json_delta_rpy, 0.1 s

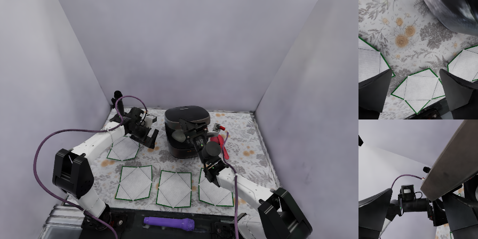R 361 -37 321, 89 40 20, 29 -17 -94, 92. L 360 164 141, 32 -32 -89, -46 -88 15, 92. Camera -72 -45 850, 66 4 -75, 7 -100 1

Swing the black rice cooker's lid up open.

{"right": {"position": {"x": 12.4, "y": 3.9, "z": 2.4}, "rotation": {"roll": -6.1, "pitch": -3.6, "yaw": 0.5}, "grip": 0.99}}
